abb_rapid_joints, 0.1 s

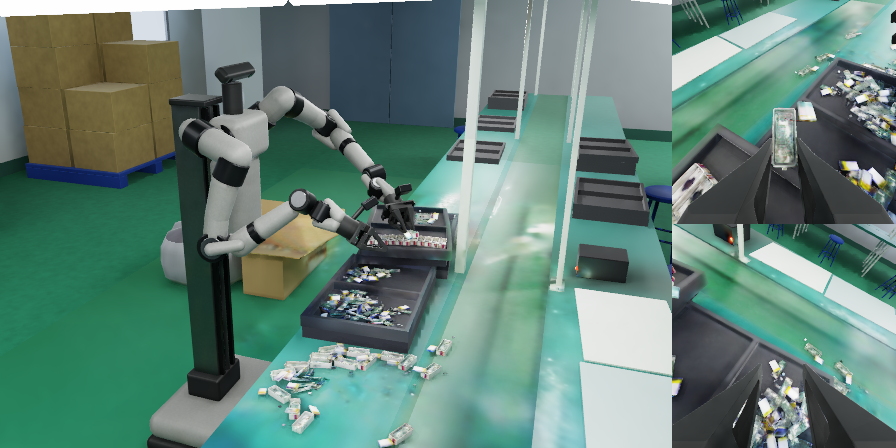R joints 17 16 -15 -148 -30 61 -31, 488 -113 226, 82 25 -51, 43 -86 27, 41. L joints -37 61 -57 -105 48 4 -11, 505 122 195, 59 -63 -49, -75 -66 -5, 23. Camera 920 -1652 875, -32 88 -34, 94 35 0
T_ROB_R: MoveAbsJ [17.3,16.5,-14.6,-148.4,-30.3,60.7,-30.7], vmax, fine, tool0;
T_ROB_R: g_MoveTo 40.9;
T_ROB_L: MoveAbsJ [-37.1,60.6,-57.3,-105.2,48.5,4.2,-10.9], vmax, fine, tool0;
T_ROB_L: g_MoveTo 23.2;

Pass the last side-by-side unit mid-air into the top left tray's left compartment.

T_ROB_R: MoveAbsJ [17.5,16.9,-13.6,-148.8,-29.6,60.9,-31.9], vmax, fine, tool0;
T_ROB_R: g_MoveTo 42.1;
T_ROB_L: MoveAbsJ [-36.4,73.1,-60.2,-112.3,56.4,1.7,-3.4], vmax, fine, tool0;
T_ROB_L: g_MoveTo 12.8;
